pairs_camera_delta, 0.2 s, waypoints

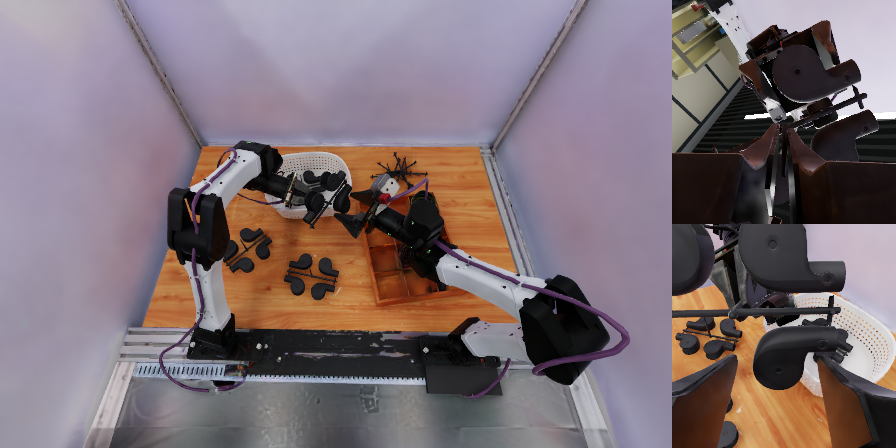R 26 -47 722, -83 -50 24, 55 -75 36, 66. L -39 -57 720, 94 34 0, 34 -94 1, 4. Camera 853, -2 -51 -86

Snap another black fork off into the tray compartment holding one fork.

R: position x=-4 y=+3 z=+12 rotation rx=-1.5 ry=+1.9 rz=-1.0 grip=+1 | L: position x=+0 y=+0 z=+0 rotation rx=-0.1 ry=+0.0 rz=+0.0 grip=-4
